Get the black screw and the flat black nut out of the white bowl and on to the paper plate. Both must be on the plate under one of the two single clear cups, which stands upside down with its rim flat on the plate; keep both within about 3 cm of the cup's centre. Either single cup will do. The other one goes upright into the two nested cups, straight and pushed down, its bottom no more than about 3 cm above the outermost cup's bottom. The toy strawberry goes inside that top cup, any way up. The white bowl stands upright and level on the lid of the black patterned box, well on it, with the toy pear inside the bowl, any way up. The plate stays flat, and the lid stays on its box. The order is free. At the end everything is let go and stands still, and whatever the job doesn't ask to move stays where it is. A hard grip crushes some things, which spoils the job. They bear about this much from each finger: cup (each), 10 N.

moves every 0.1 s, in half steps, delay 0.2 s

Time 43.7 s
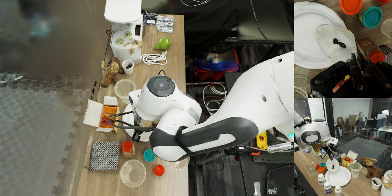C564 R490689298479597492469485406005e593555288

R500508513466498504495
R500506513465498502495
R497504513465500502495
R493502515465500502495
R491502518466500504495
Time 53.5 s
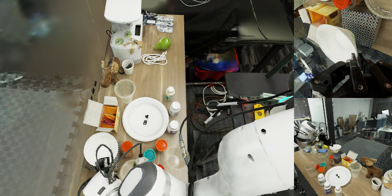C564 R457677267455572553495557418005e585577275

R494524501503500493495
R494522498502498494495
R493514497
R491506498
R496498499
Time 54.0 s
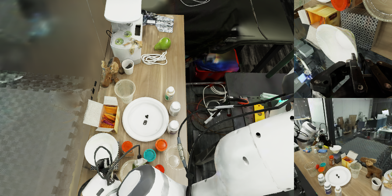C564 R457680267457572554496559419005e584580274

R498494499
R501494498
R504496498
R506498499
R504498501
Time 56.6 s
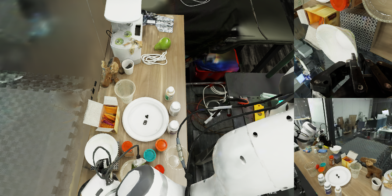C564 R457681267457572554498559419005e583581275

R489536491
R485532490
R482532491
R482532491496500505495
R479532491496500505495
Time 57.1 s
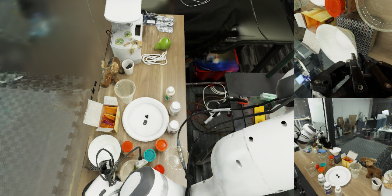C564 R459686267458573555498560420005e583583274

R479526491496500505495
R476520491498500506495
R476516491498500506495
R475514490498500506495
R476512491498500506495
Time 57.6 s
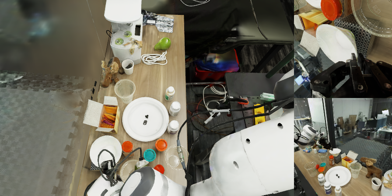C564 R460689267459573555499559420005e583584274

R476512491498500506495
R478512492498500506495
R482508493
R487504494
R493498497
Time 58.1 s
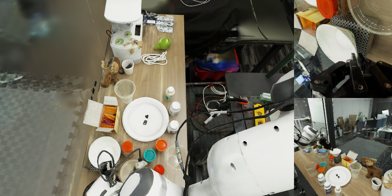C564 R458690266458573554497559419005e582586273

hold
hold
R502498504
R503498505
R505498504
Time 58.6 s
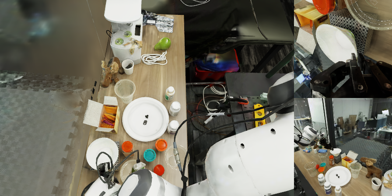C564 R456690265456572554497558419005e582588273

R503500503
R504498501
R504498501
R504498501
R504498501
R504498501
R504498501
R504500501
R504500501
R504500501
R504498501498500499519
R503498500498500499519
R503498500498500499518
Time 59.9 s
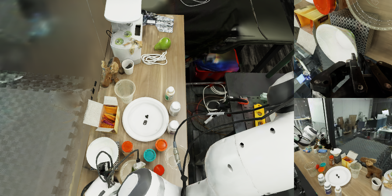C564 R456690266456572554496558419005e581588273

R504502498498500499510
R504504498
R504506498
R501504498
hold
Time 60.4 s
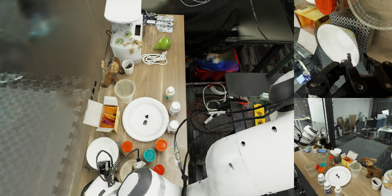C564 R456690266457572554496558419024e582587273

hold
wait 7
R516466477
R532434457
R557400458498500496537
R580380474495500491537
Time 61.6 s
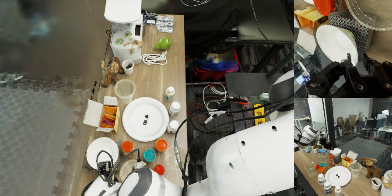C564 R457689264457573553497557418024e582585274

R604410501490502484535
R619448524486502479527
R630484540482502475519
R608504535485500480511
R603512534482500481500
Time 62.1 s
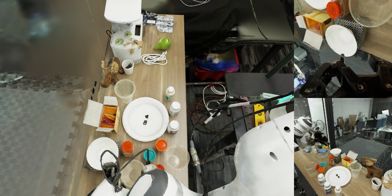C564 R467673259460579547500551414054e589569275

R602512533479500481500
R609510534476500478500
R589504530481500482500
R592500533481500482500
R596500531480500484500
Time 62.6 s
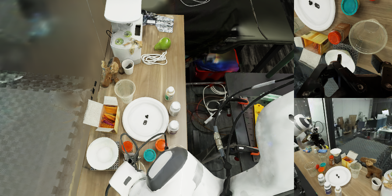C564 R484676263470588537506540409061e595556282

R603504531477500481500
R587504529481500485500
R587502532481500485500
R592502533480500484500
R601504534477500481500
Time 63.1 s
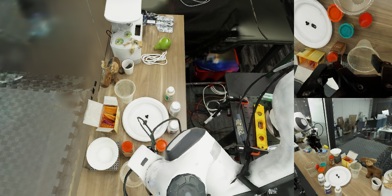C564 R500677267480595525510527404061e601547291

R582502532481500485500
R583502534481500485500
R585504532481502485500
R587506529480502484500
R577504529483502486500
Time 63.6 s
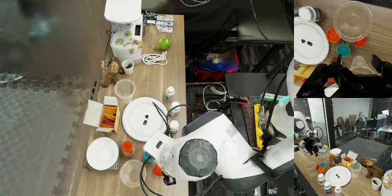C564 R515678270490599512514514402061e606541298

R552500524489502491500
R535510518492502494500
R523520513495502496500
R517528511
R511530512497502497500
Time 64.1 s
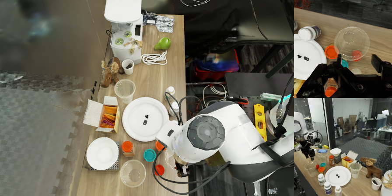C564 R526680273498600503515504401061e610538303

R507530511
R502530510497504497500
R500530510
R500532510497504497500
R498530509
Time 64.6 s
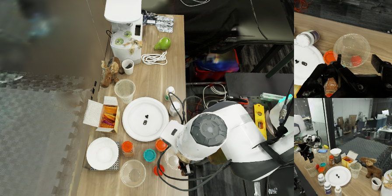C564 R529683274499600502515502401061e610538303

R497526507
R495520506
R493516505
R492512507
R492512507
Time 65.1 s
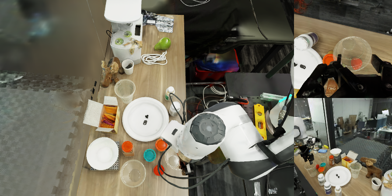C564 R530686274499600501515501401061e608539303

R492512507
R492508504
R493506502
R493500499
R493498499
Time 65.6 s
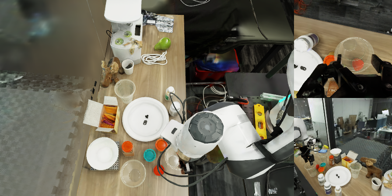C564 R530687275500600500513500401061e607539303

R496498499
hold
hold
hold
hold
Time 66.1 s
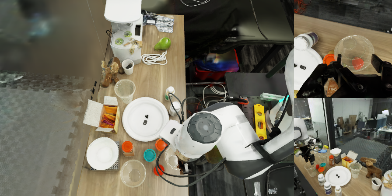C564 R529687275499600500513500401061e606540303

R502516501
R500530503
R499538502
R494540501
R493536499
R493528499
R493520499500490500500
R493514499500482500500
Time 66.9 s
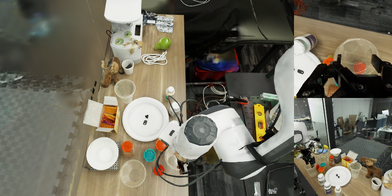C564 R530693275501600501513501401061e603542302

R493510499499478502500
R496510499499476502500
R497510497499474502500
R497510497499472502500
R497512497500472503500
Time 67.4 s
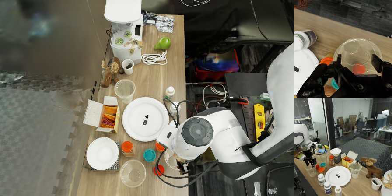C564 R529696276501600501524500403061e601544301

R498514499500470503500
R498514499500478503500
R501512498499486502500
R501512498500492500500
R501512498
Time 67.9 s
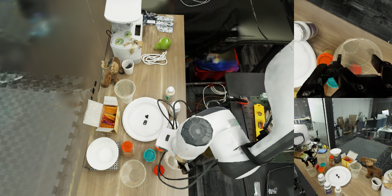C564 R529696275501600500538500408061e600544302

R501512498
R501512498
R503512500
R503510500
R503510500
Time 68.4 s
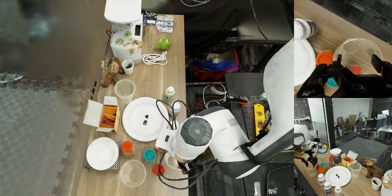C564 R529696275501600500541500409061e600544302

R503510500
R503470500502492501500
R503430500502484501500
R491394518500486500500
R480362538500492500500
R462352570
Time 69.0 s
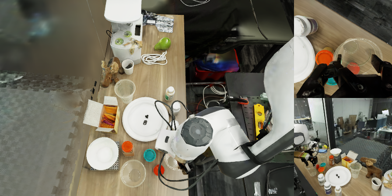C564 R528694275500600500544500410061e601543303

R453354591
R455382592
R458410584
R461432574
R474452548
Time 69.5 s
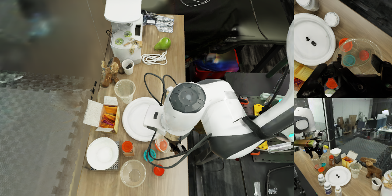C564 R518673288499600501547501412061e610537310

R471456549
R466458552
R458456561
R464464551
R460466553
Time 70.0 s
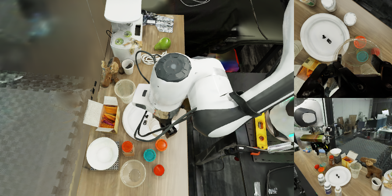C564 R511666301499600501547502412061e610536313

R456468555
R450466560
R458470549
R456470552
R453470552
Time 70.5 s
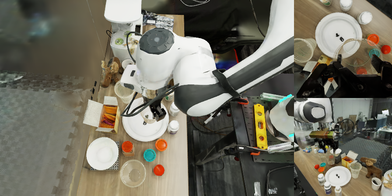C564 R503661313499600501547502412061e608538316

R447468560
R456472549
R454474551
R450476552
R444474560
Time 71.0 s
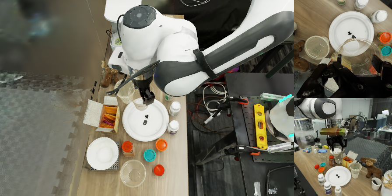C564 R494658325499600502547502412061e603541319

R453478549
R452486551
R449494551
R447498550
R450498547
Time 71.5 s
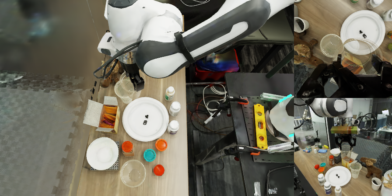C564 R486656337499600502547502412061e597545322

R458506536
R467510522
R474512513
R481510505
R483504502
